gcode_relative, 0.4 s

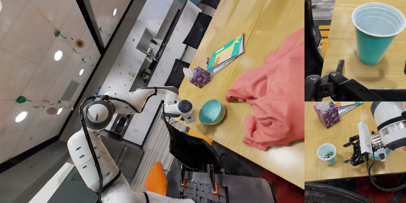R 594 82 98, 47 70 -54, 84 -55 2, 87. Camera 80 -564 568, 56 80 -22, 24 -42 -88

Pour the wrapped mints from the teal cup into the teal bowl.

G91 G1 X-0.1 Y0.3 Z-0.2 A0.1 B-0.1 C-0.2 S87.5
